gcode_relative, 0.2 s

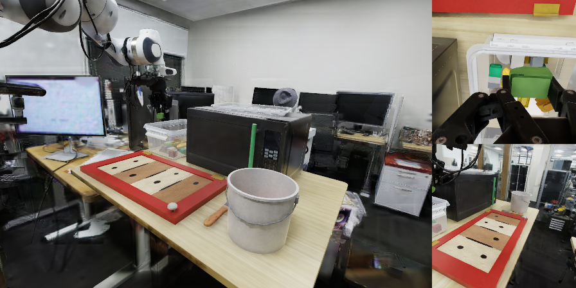R 746 179 207, 15 -4 -99, 2 100 -4, 45. Camera 74 -554 354, 81 52 -27, 55 -83 5

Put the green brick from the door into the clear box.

G91 G1 X14.8 Y-2.5 Z-38.3 A-0.1 B0.0 C-0.2 S5.5
